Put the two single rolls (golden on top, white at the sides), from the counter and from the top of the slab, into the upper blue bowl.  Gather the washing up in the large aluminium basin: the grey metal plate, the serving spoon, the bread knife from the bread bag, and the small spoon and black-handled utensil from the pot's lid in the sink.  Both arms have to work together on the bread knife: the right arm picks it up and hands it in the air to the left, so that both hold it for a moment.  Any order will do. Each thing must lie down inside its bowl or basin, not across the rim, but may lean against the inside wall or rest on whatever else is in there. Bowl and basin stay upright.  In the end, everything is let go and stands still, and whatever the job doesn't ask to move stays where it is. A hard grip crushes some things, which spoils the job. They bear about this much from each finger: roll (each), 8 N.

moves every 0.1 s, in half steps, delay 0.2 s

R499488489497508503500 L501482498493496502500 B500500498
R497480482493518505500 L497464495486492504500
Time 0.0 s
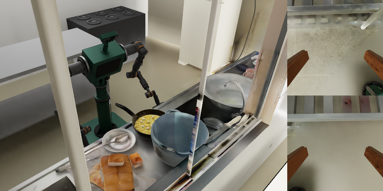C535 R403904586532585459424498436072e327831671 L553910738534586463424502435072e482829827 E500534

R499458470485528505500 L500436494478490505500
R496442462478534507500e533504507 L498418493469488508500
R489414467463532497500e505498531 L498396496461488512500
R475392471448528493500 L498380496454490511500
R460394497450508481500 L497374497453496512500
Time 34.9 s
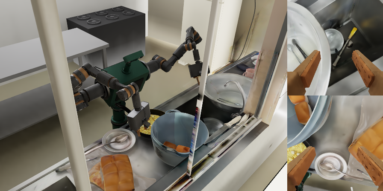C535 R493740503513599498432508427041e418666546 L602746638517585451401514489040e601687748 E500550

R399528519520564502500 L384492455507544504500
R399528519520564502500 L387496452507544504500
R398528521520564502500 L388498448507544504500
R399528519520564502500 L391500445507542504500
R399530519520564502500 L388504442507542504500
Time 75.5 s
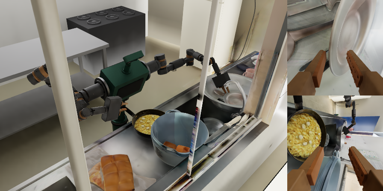C535 R475734558570533563524406523031e372664545 L667781668540574447545433440026e607748773 E500550

L487376518
L490372508
L492382506
L493418505
L496444502
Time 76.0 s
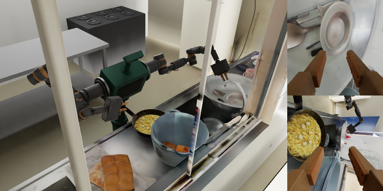C535 R475734558570533564524406523031e372664545 L663753675540575447545433441026e609745771 E500550

L499476501
L500492500
hold
hold
hold
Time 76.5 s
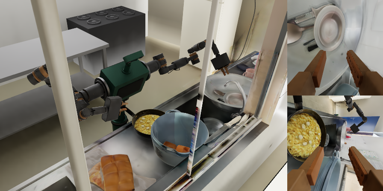C535 R475734558570533564524406523031e372664545 L663746675541574446544433441026e611743768 E500550

hold
hold
hold
hold
hold
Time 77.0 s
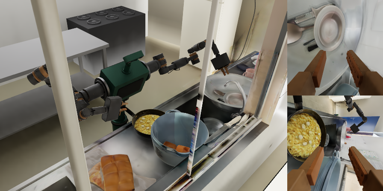C535 R475734558570533564524406523031e372664545 L663746675541574446544433441026e611743768 E500550

hold
hold
hold
hold
hold
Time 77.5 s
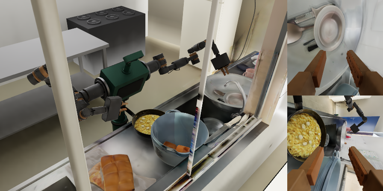C535 R475734558570533564524406523031e372664545 L663746675541574446544433441026e611743768 E500550

done
